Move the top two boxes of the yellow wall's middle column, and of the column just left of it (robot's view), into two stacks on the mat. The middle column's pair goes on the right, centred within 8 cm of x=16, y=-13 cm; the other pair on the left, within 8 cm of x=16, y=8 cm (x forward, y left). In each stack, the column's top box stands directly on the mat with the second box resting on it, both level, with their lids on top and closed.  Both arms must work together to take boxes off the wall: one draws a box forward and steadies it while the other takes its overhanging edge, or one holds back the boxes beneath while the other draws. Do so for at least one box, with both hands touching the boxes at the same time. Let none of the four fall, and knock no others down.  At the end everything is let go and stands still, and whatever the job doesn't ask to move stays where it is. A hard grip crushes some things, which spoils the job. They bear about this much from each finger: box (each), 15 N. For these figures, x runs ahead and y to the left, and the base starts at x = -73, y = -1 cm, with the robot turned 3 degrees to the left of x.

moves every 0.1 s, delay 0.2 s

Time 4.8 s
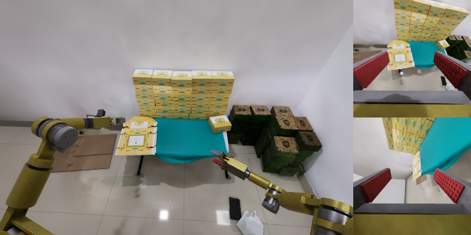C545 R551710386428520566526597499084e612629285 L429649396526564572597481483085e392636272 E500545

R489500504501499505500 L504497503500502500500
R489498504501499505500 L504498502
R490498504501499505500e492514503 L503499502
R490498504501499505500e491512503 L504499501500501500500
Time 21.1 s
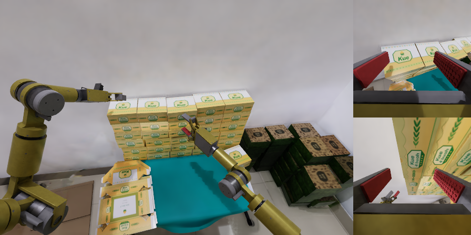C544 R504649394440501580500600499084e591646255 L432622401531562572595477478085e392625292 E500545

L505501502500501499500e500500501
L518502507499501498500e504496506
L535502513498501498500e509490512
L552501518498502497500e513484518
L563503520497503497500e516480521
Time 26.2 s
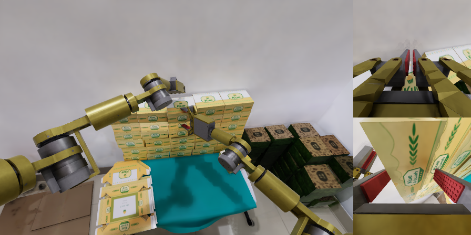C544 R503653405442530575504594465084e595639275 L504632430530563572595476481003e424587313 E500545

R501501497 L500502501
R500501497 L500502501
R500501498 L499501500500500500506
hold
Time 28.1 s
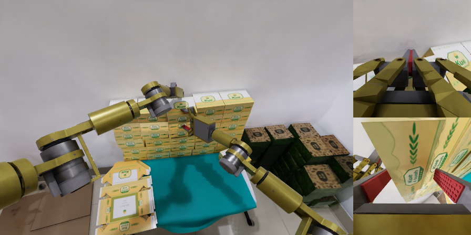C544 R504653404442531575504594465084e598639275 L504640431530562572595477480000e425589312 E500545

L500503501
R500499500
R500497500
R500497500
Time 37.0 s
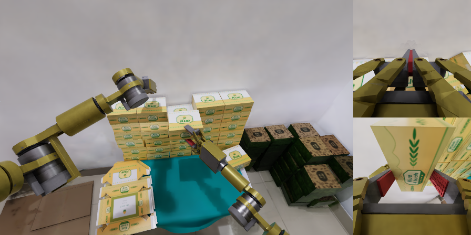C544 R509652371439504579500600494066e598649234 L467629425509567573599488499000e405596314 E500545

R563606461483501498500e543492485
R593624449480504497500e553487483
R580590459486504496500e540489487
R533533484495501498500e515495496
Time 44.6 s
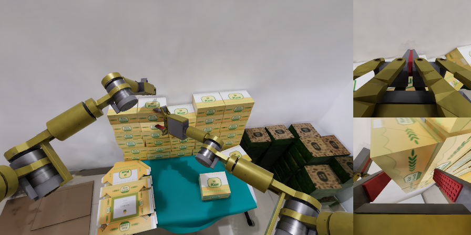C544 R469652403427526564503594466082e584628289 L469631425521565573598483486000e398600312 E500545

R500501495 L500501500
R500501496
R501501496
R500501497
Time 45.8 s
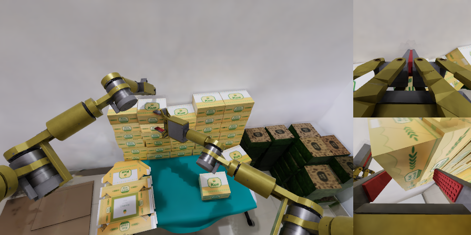C544 R469652399427525564502594465082e585630286 L468632426522565573598483486000e398600312 E500545

R500501497
R501502498 L500501500
R501501498 L500501500
R500501498 L500501501
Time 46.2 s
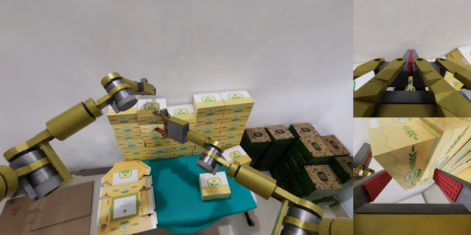C544 R469652398427525564502594465082e586631285 L468632426522565573598483486000e398600312 E500545

hold
hold
hold
hold
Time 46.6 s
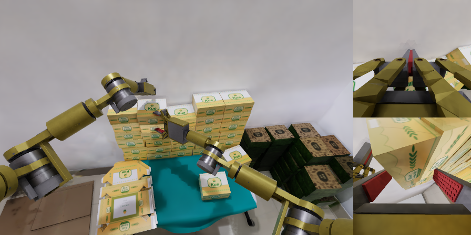C544 R470652397427525564502594465082e586632285 L468632426522565573598483486000e398600312 E500545

L500506500
L500511500
L499513500
L500511501
L500509501
L500508500
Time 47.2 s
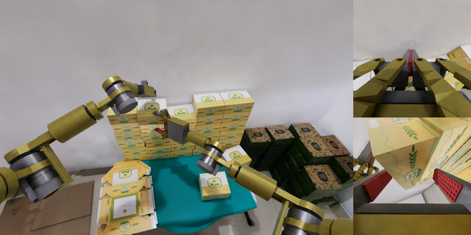C544 R470652397427525564502594465082e586632285 L468635426522565573597483485000e398602311 E500545

L499508500e501509496
L500506500e502507496
L501505500
L500505501
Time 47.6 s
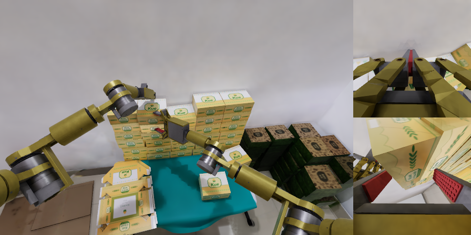C544 R470652397427525564502594465082e586632285 L468639427522565573598483486000e398604310 E500545

L500506501
R500498500 L500503500
R500496500
R500496500
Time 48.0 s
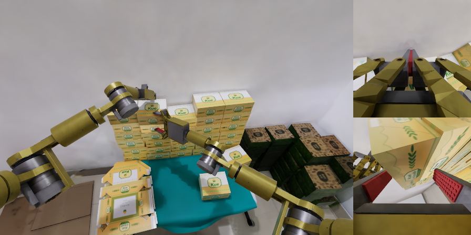C544 R470652397427526564502594465082e586632285 L468640427522565573598484486000e398605310 E500545

R500497500
R500498500
R500497500e505498504
R500498501504500501500e500503497 L500501500
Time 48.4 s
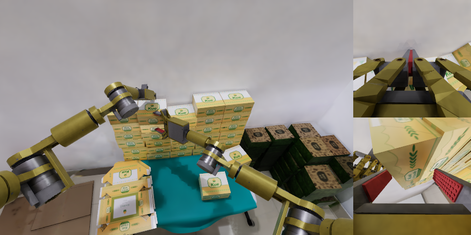C544 R470652397428526564503594465082e586632285 L468640427522565573598484486000e398605310 E500545

R500500502508500500500 L500502500
R500503502508501500500
R499501502506501501500 L500502499
R499502501506500501500
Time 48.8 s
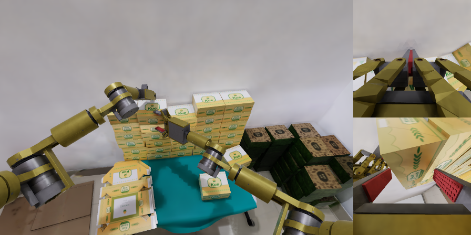C544 R470651398428521566503596473082e585633283 L468640427522565573598484486000e398605310 E500545

R500500502508500501500 L500502499
R500502503507501501500
R500501502506500501500
R500501502506500501500 L500501499
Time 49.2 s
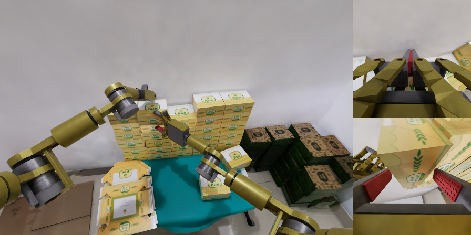C544 R470651399428512568501599484082e579635277 L468640427522565573598483485000e398605310 E500545

R500501502508501500500 L500502499
R499501502508500501500 L500502499
R499501502506500501500 L500501500
R500501502
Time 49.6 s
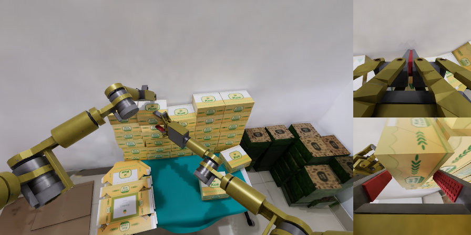C544 R470651399427504569501600495082e574635275 L468641427522565573598483485000e398605309 E500545

hold
hold
hold
R500500499500500500495
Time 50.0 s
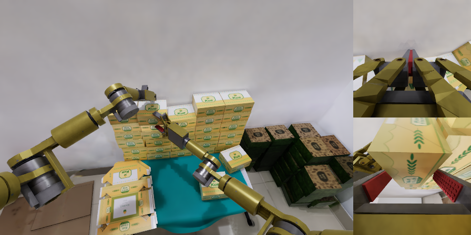C544 R469651400427501569501600500082e572634275 L468641427522565573598484485000e398605309 E500545

R500500498500500500495
R500501498500500500495
R500500498500500500495
R500500498500500500495
R500500499500500500495
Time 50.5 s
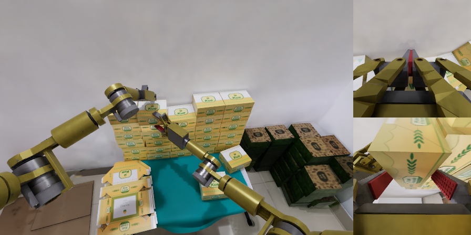C544 R469651399428501569501600500076e572634274 L468641427522565573598484485000e398605309 E500545

R500500499500500500495
R500500499500500500495e505502502
R500500500500500500495e505501502
hold
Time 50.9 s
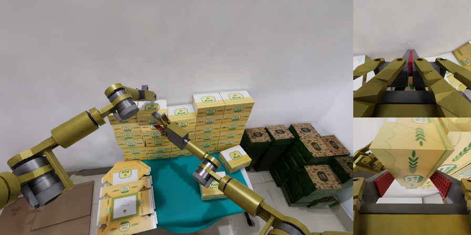C544 R469650399428501569500600500069e572634274 L468641427522565573598484485000e398605309 E500545

hold
hold
hold
hold
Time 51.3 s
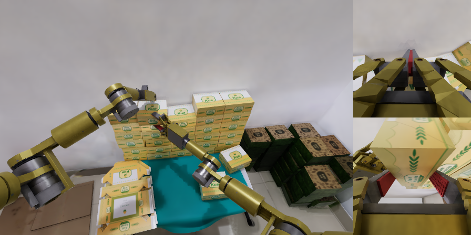C544 R469650399427501569500600499066e573634274 L468641427522565573598484485000e398605309 E500545

hold
hold
L500495500
L500489499
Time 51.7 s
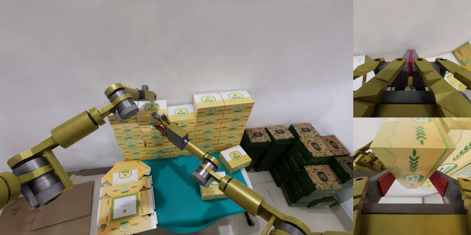C544 R469650398427501569500600500066e573634274 L468641427522565573598484485000e398605309 E500545

L500489500
R501500497 L500488500
R501499494 L500487500
R501500494 L500486501
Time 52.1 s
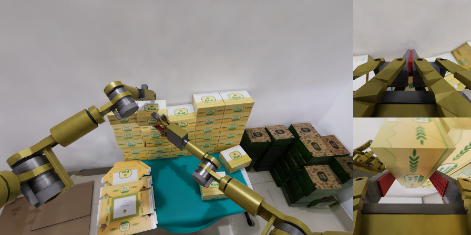C544 R469650398427501569501600500066e574635274 L468639426521566572598483486000e398604310 E500545

R500500497 L500492500
R500498494 L506498500501500499500
R501496489 L511500501
R502496487 L512500501
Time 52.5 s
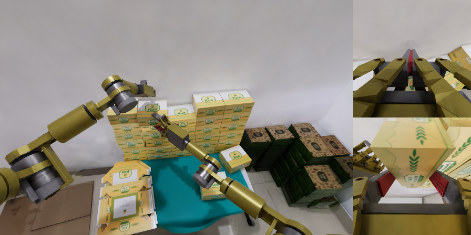C544 R469649396428501569500600500066e575636272 L468634426521565573598483486000e399602311 E500545

R502496487 L512500501500500499500
R501496488 L511500501
R501498490 L512500501501500499500
R501500491 L513500501
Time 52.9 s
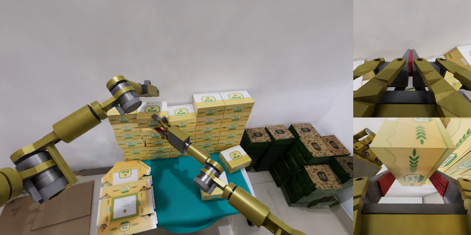C544 R470647391428501569500600500066e576639267 L473634426523565573597482486000e402602311 E500545

R501501490 L514501500500500499500
R501501490 L514500500
R501501493 L510500500500501499500
R501500493 L510500501
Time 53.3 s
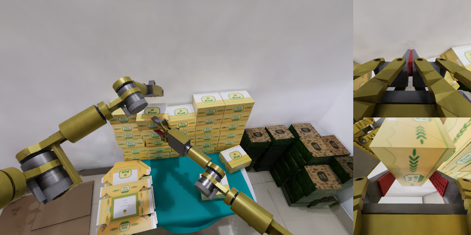C544 R470647387428501569500600500066e577641263 L478634427524564573597481486000e406601311 E500545

R501500491 L513500501500500499500
R501501490 L515499501
R501501491 L514500501501500499500e505494502
R501501493 L510500501e502496502
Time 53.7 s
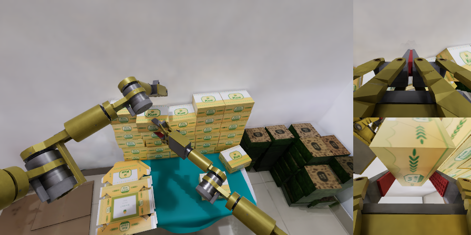C544 R471647384428501569500600500066e578643260 L483634427525564573597479485000e409600311 E500545

R501501493 L509501501500500499500
R500500491 L513500501
R501500491 L513499501
R501500492 L512500500501500499500
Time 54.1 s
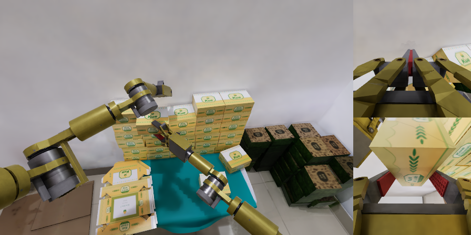C544 R471647380428501569500600499066e579644257 L489635427526563573596478485000e412598312 E500545

R501501493 L510500500
R500501496 L506501500
R500497493 L507497501
R501493490 L510494501
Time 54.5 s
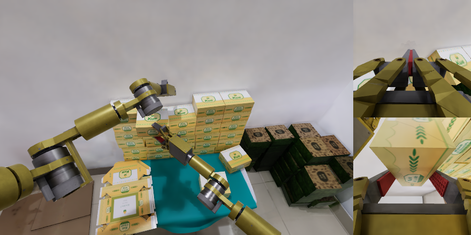C544 R472647377428501569500600499066e580645253 L493634428527562574596477485000e416596312 E500545

R502493489 L511492500
R501496493 L506495500e502492503
R500497493 L507495501e502491503
R501494490 L509493501
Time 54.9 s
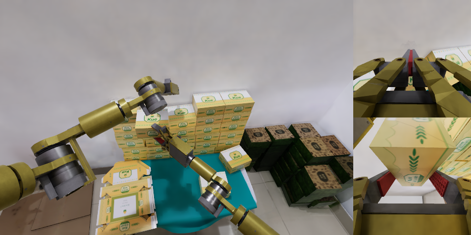C544 R472644373428501569500600500066e581646250 L497632427527562574596477485000e419594312 E500545

R502493489 L510492501
R501496493 L507496500
R500499498 L502499500
hold
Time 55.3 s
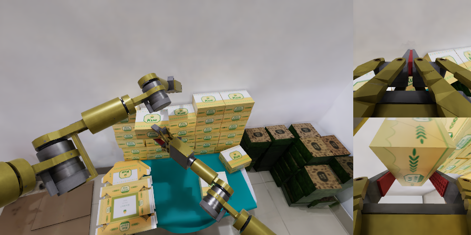C544 R473642370428501569501600500066e582646247 L500629428526562574596477485000e421590313 E500545

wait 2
R498519494497498500500e504502498
R498565477491495500500e516504495
R507615459484493499500e528506491
R527645447479494497500e537506490
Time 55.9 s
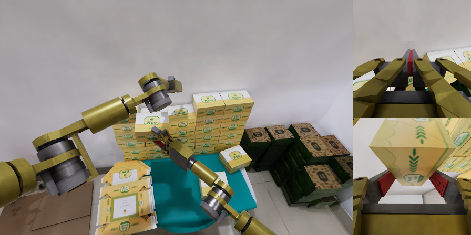C544 R472648367426503567500600496066e585647247 L500629428526562574596477485000e422590313 E500545

R548644445478497497500e539504489
R557620453482501497500e533502491
R544575470489502497500e521501494
R518528488496501498500e508500497
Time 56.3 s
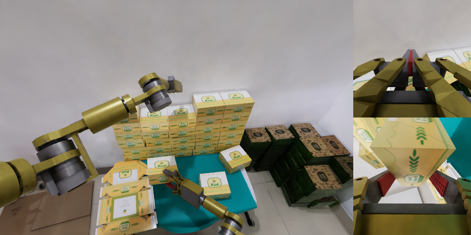C544 R486705345422523558503594467066e598649243 L500629428526562574596477485000e422590313 E500545

R503504499
hold
hold
hold
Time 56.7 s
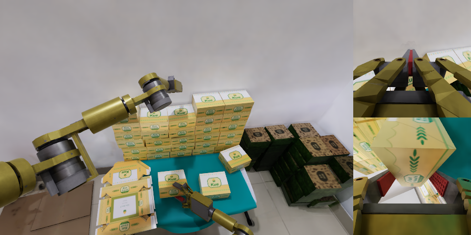C544 R494719339424529558505592461066e602649241 L500629428526562574596477485000e422590313 E500545

R500507500
R501512500500500499500
R501509500
R500506500
R500508500
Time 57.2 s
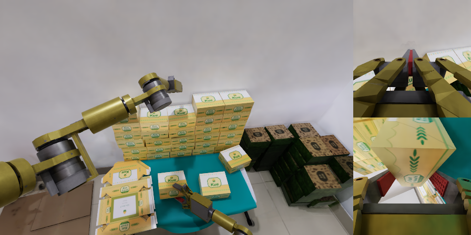C544 R494721339424529558506592461066e601649242 L500629428526562574596477485000e422590313 E500545

R500506500500500500518
R500503500500500500518
R499504500500500500514
R500505500
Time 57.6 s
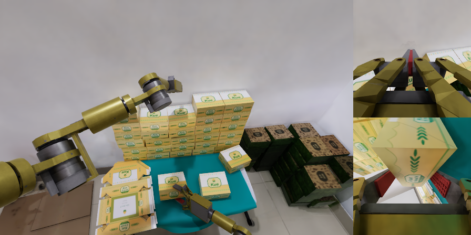C544 R494724339424530558506592461074e600649244 L500629428526562574596477485000e422590313 E500545

R500505499
R500505499
R500505499
R500505499
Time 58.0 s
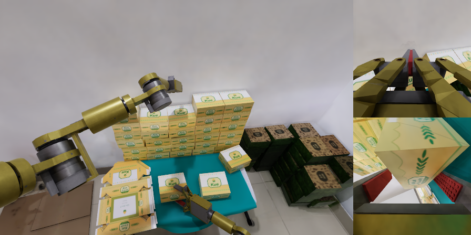C544 R494726338424529557506592461082e599648244 L500629428526562574596477485000e422590313 E500545

R501503495
R501501490
R501501488
R502501488
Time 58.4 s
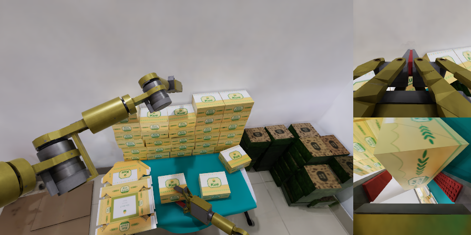C544 R494727337424529558505592461082e599648244 L500629428526562574596477485000e422590313 E500545

R502501488
R502501488
R502495492
R501489496
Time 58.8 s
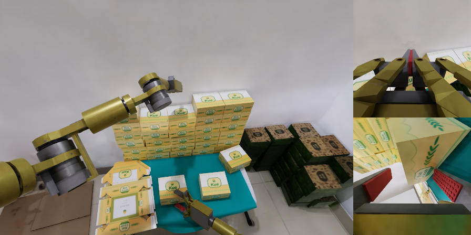C544 R495726332424529558505592460082e600649239 L500629428526562574596477485000e422590313 E500545

R500487497
R500488497
R501488497
R501487497
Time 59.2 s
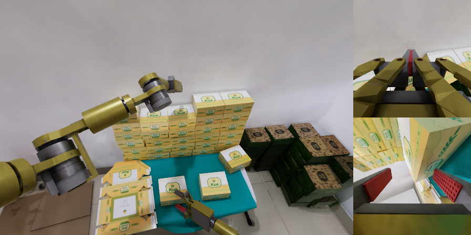C544 R495722330424529558505592461082e603649234 L500629428526562574596477485000e422590313 E500545

R500487497
R500487498
R501487498
R501487497
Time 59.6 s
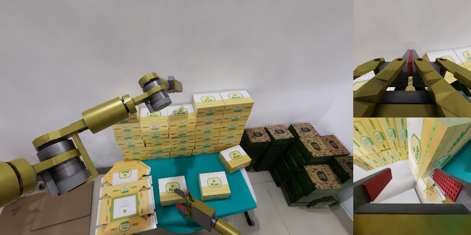C544 R495716330424529558505592461082e605649230 L500629428526562574596477485000e422590313 E500545

R500488497
R500488497
R500493498
hold
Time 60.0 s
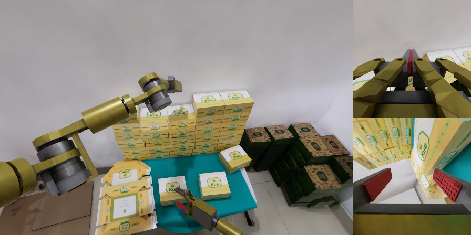C544 R495710329424529558505592461082e607648227 L500629428526562574596477485000e422590313 E500545

hold
hold
R501497512500501499500e498501506
R503487543501503497500e492503520
R505471578503506496500e483503537
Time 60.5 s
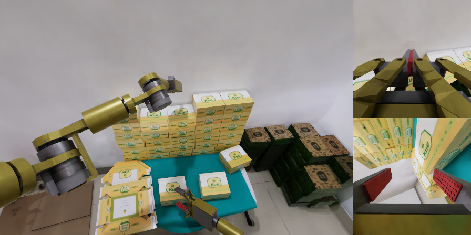C544 R496709329424530558506592461082e607648228 L501629428526562574596477485000e422590313 E500545

R508452602505509495500e476500549
R509436609505510496500e472496556
R510426602504509497500e473491558
R508425584503507499500e475487552
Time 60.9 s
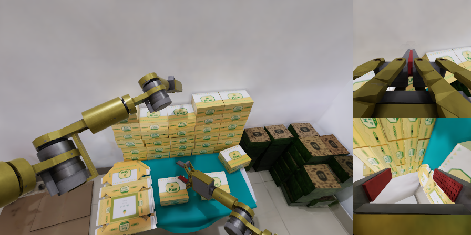C544 R499696363433533566509592463082e600648242 L500629428526562574596477485000e422590313 E500545

R506435562502506500500e479487541
R503459535501504500500e487491524
R500483513e495497509
R500497502
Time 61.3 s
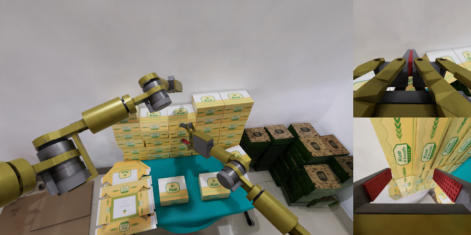C544 R502668396441532574507594465082e591644262 L500629428526562574596477485000e422590313 E500545

hold
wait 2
R500502506 L501505500500502499500
R501504512 L501510499500503498500
R502503513 L500511500500503498500
